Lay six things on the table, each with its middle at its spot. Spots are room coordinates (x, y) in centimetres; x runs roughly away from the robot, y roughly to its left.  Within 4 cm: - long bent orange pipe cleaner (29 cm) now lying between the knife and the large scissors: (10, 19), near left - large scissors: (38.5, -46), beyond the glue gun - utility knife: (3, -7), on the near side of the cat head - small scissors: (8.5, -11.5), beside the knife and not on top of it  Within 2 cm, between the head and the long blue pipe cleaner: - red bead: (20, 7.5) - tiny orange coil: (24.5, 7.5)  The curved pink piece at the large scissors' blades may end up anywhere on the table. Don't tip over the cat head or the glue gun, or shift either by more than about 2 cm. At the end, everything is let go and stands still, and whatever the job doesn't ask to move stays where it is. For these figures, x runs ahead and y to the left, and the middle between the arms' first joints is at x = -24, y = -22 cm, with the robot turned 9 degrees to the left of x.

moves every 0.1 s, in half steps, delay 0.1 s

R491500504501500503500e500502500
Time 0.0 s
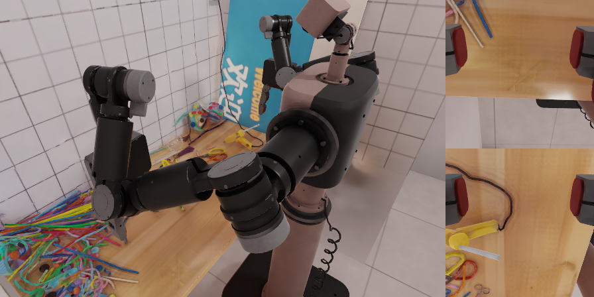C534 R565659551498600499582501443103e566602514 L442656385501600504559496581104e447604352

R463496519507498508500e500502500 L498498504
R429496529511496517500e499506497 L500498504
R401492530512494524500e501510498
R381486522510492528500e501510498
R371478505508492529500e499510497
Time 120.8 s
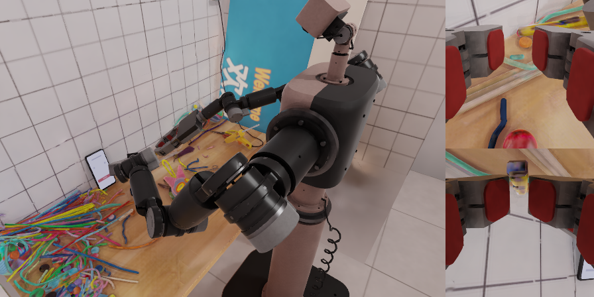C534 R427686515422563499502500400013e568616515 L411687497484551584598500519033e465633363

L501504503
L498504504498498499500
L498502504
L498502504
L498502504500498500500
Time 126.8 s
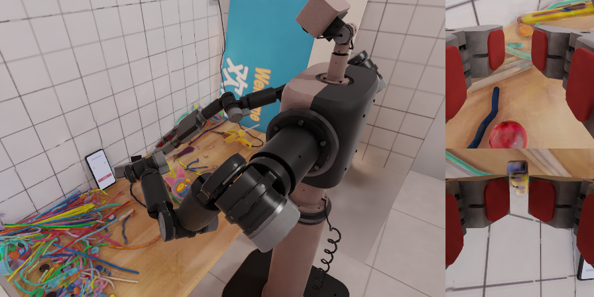C534 R427686515422563499502500400013e568616515 L412691497479553582597500525033e471637365

L499496502
L499496502
L499496502
L499496502
hold
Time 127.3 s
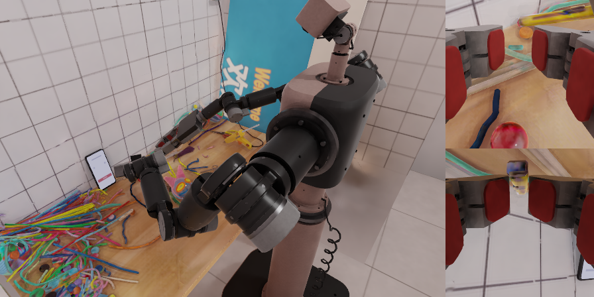C534 R427686515422563499502500400013e568616515 L412690497479553582597500525032e471637365

L498500504500498500500
L496500503
L498500504500498500500
L497500505
L499500506502498501500
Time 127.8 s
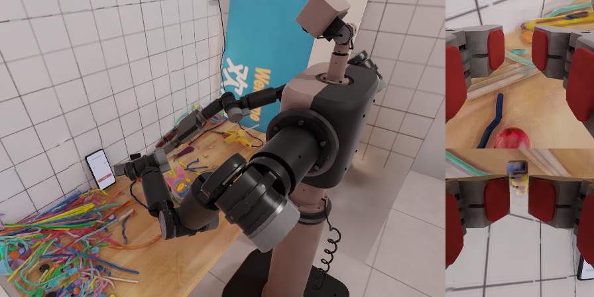C534 R427686515422563499502500400013e568616515 L411690498477553582596500527033e472637366

hold
L498500504
L498500504
L498500504501498498500
L497498505
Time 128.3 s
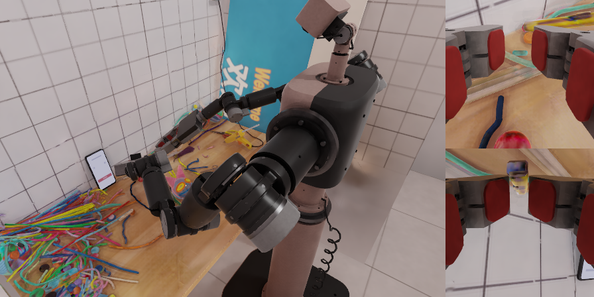C534 R427686515422563499502500400013e568616515 L411690498476553582596500528032e473637367

L497500505
L498500504500498500500
L498500504
L500500504
L498498504502498501500
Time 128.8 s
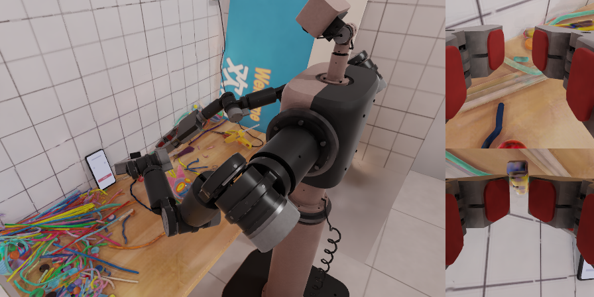C534 R427686515422563499502500400013e568616515 L410689499475552581596500529033e473637368

L498500504
L498502504
L498500504
hold
hold
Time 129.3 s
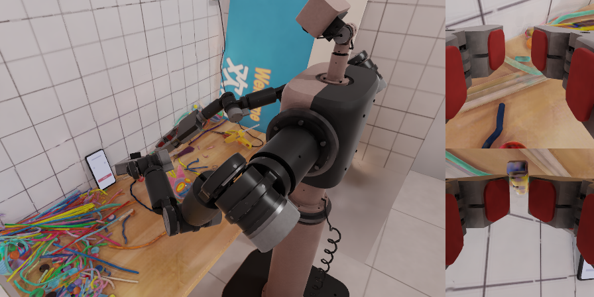C534 R427686515422563499502500400013e568616515 L409689500474552581595500530032e474637368

hold
hold
hold
hold
hold
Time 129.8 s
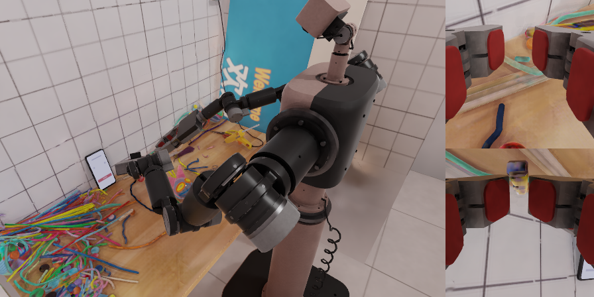C534 R427686515422563499502500400013e568616515 L409689500474552581595500530033e474637369

hold
hold
hold
hold
hold
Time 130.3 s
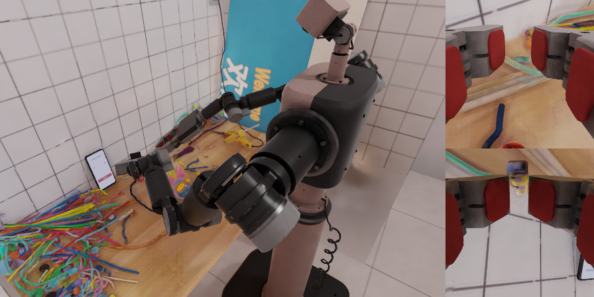C534 R427686515422563499502500400013e568616515 L409689500474552581595500530032e474637369

hold
hold
hold
hold
hold
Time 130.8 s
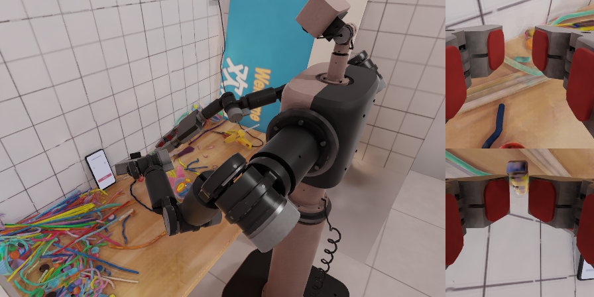C534 R427686515422563499502500400013e568616515 L409689500474552581595500530033e474637369

hold
hold
hold
hold
hold
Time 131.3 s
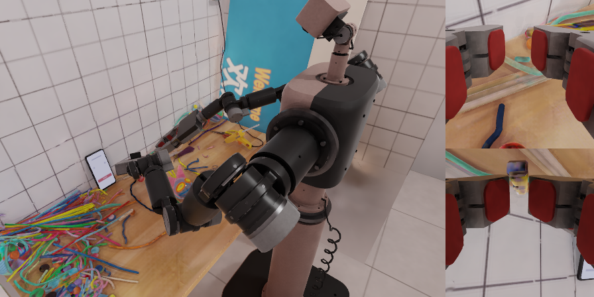C534 R427686515422563499502500400013e568616515 L409689500474552581595500530032e474637369

hold
hold
hold
hold
hold
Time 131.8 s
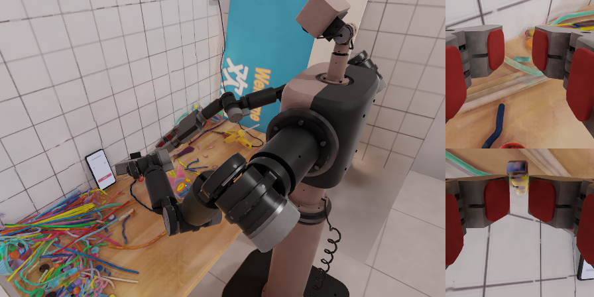C534 R427686515422563499502500400013e568616515 L409689500474552581595500530033e474637369

hold
hold
hold
hold
hold
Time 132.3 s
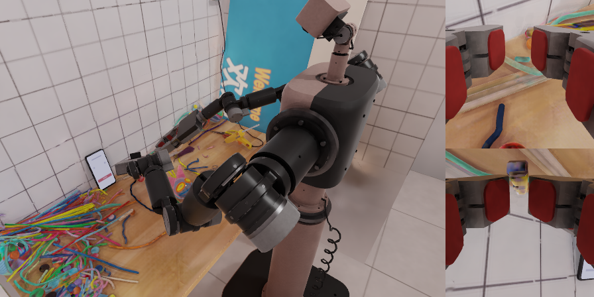C534 R427686515422563499502500400013e568616515 L409689500474552581595500530032e474637369

hold
hold
hold
hold
hold
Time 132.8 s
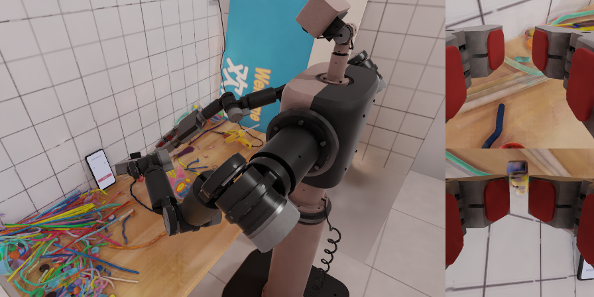C534 R427686515422563499502500400013e568616515 L409689500474552581595500530033e474637369

hold
hold
hold
hold
hold
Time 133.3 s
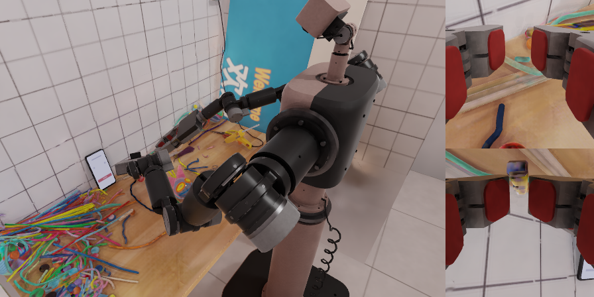C534 R427686515422563499502500400013e568616515 L409689500474552581595500530033e474637369

hold
hold
hold
hold
hold
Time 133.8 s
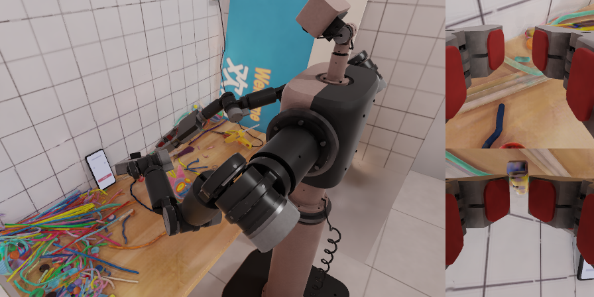C534 R427686515422563499502500400013e568616515 L409689500474552581595500530033e474637369

hold
hold
hold
hold
hold
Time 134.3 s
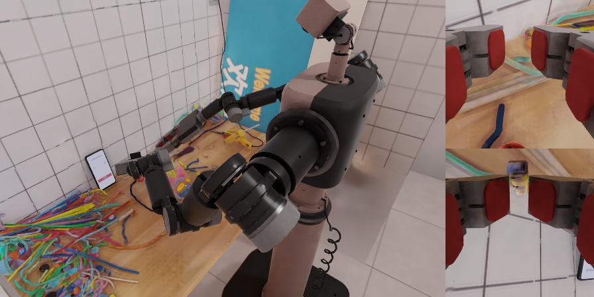C534 R427686515422563499502500400013e568616515 L409689500474552581595500530032e474637369

hold
hold
hold
hold
hold
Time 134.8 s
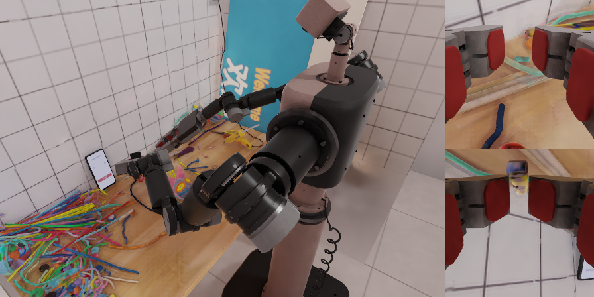C534 R427686515422563499502500400013e568616515 L409689500474552581595500530033e474637369

hold
hold
hold
hold
hold
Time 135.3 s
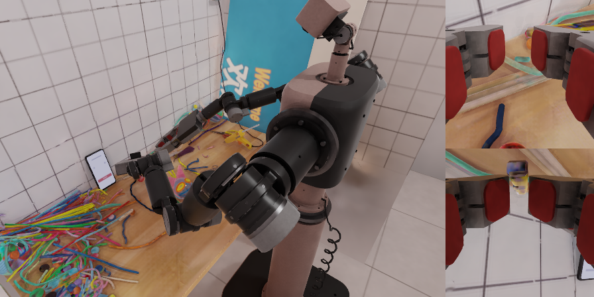C534 R427686515422563499502500400013e568616515 L409689500474552581595500530032e474637369

hold
L494508503
L489516508
L493516505
L496512503
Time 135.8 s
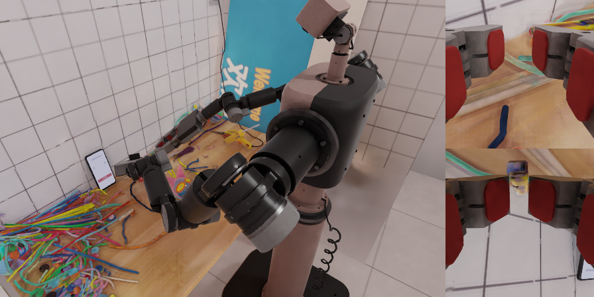C534 R427686515422563499502500400013e568616515 L408692501474552581595500530032e473635370

L500510500
L504506497
L509502491
L512502486
L509500491
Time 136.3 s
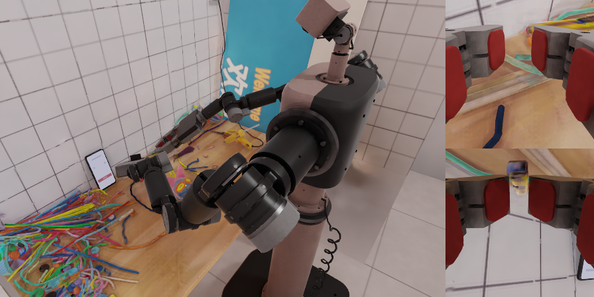C534 R427686515422563499502500400013e568616515 L409692501474551582595500530033e473636369

L508500493
L508502488
L507502490
L507502490
L508500488
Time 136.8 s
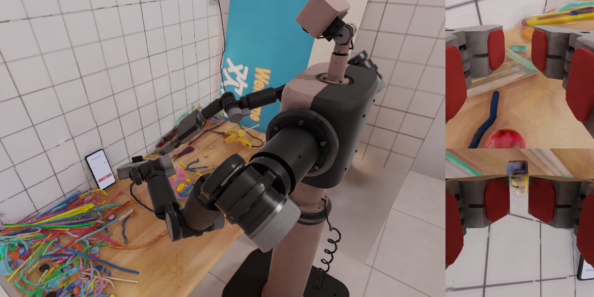C534 R427686515422563499502500400013e568616515 L411692498474551582595500530032e476639366

L507500490
L503496499
L497488505
L487480504
L478476500
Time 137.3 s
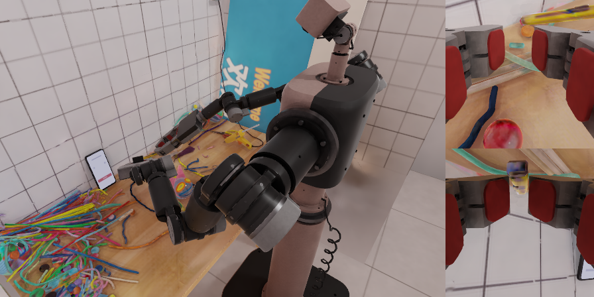C534 R427686515422563499502500400013e568616515 L411690497474551582595500530033e476640365

L485486499
L496496500
hold
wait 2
R504500497501502498500
R505500494501504498500
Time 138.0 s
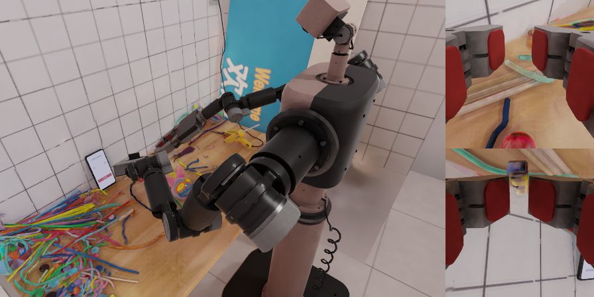C534 R427686515422563499501500400013e569617515 L409688497474551582595500530033e474639366

R504498493500506500500
R505502494499506502500
R506502492499506502500
R506500489498506499500
R504502493
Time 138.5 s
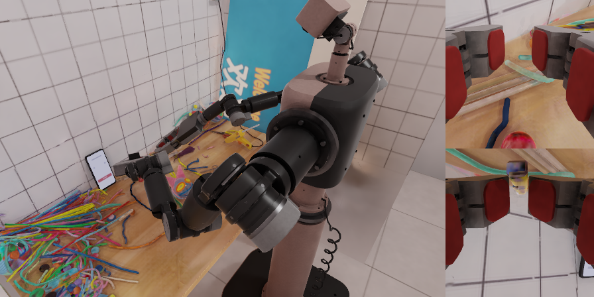C534 R429686513422563503495499400013e570620513 L409688497474551582595500530033e474639366

R499500493
R498500495
R498502495
R498500495
R498500495
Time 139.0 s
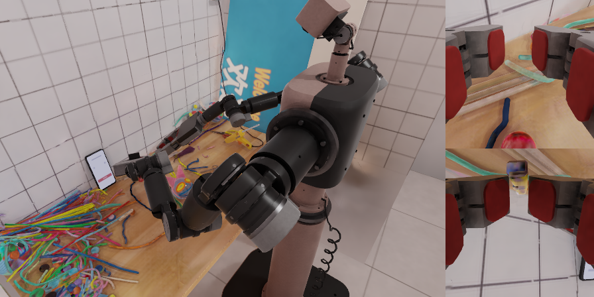C534 R429686512423563504494499400013e569620512 L409688497474551582595500530033e474639366

hold
R499500497
R498500495500502500500
R498500495
R499500493
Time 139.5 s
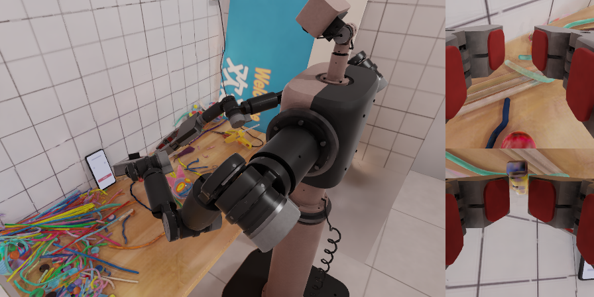C534 R428686511423563504494499400013e569620511 L409688497474551582595500530033e474639366

R500500496
R498500495
R498502495
R498500495
R499500497
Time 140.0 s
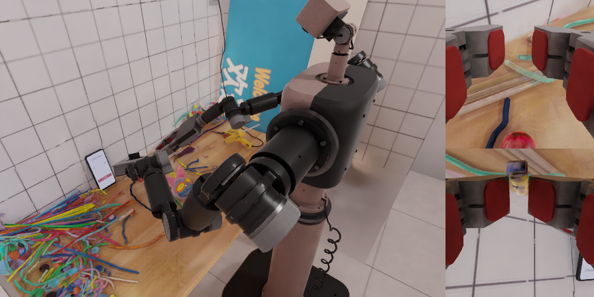C534 R428686510423563504494499400013e569620510 L409688497474551582595500530033e474639366

hold
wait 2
R505494503500498500500
R510486507501494498500
R512488508501490498500
R516498513499488497500
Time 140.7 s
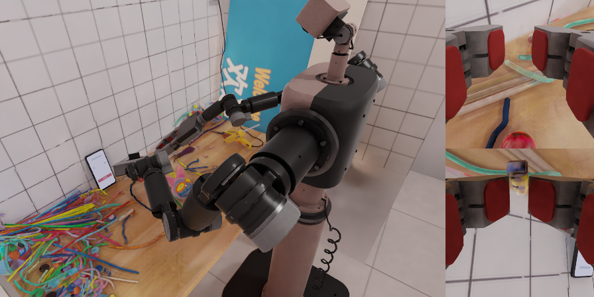C534 R429684509423564502497499400013e569620512 L409688497474551582595500530033e474639366

R515500515499486497500
R513498514501488498500
R508498511501494498500
R507498508501494498500
R508496506500492500500
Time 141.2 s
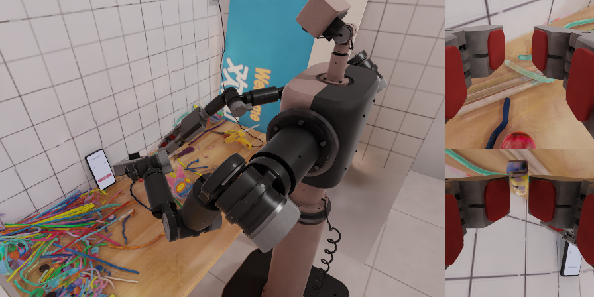C534 R432684511424565493508500400013e571619520 L409688497474551582595500530033e474639366

R509500509500492500500e504500509
R505500507e502502501
R501504503
R499508502500498500500
R500508500500496500500
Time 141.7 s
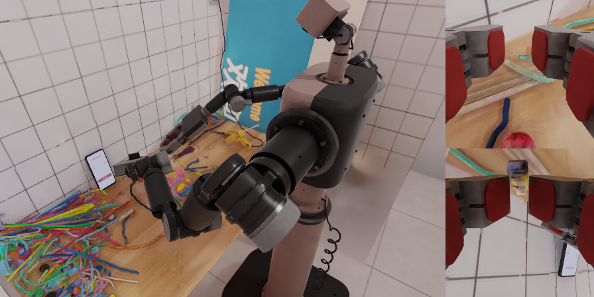C534 R434684513425565491513500401013e572619522 L409688497474551582595500530033e474639366

R498506499
R495502497
R497502496
R497500496
R497500496
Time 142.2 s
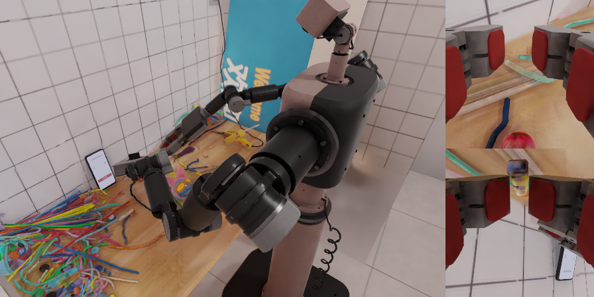C534 R433686513425566489514500401013e571618521 L409688497474551582595500530033e474639366

R497500496
R496500495
R496500495
R497500496500502500500
R497502496
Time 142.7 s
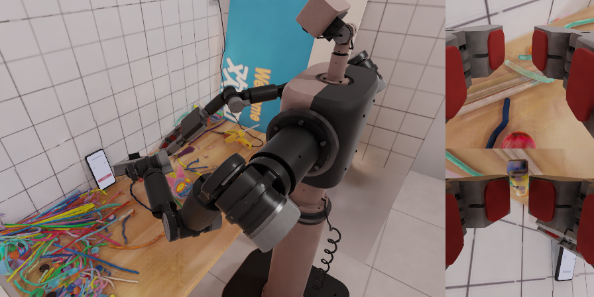C534 R432686512425565490513500401013e571617520 L409688497474551582595500530033e474639366

R497500496
R497500496
R497500496
R497502496
hold
